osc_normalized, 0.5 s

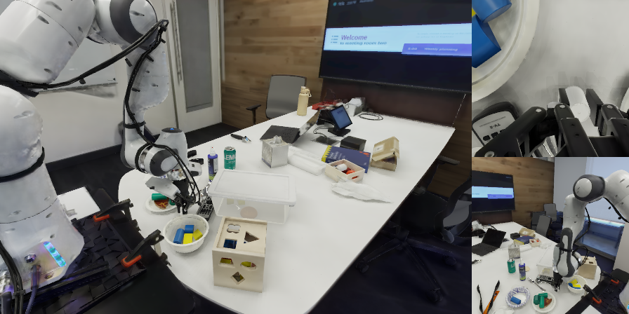R 416 103 25, 0 0 -100, -19 98 0, 25. Camera 24 -586 638, 64 63 -44, 71 -71 0

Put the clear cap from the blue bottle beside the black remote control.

[0.000, -0.001, -0.017, 0.004, -0.001, -0.001, 0.88]
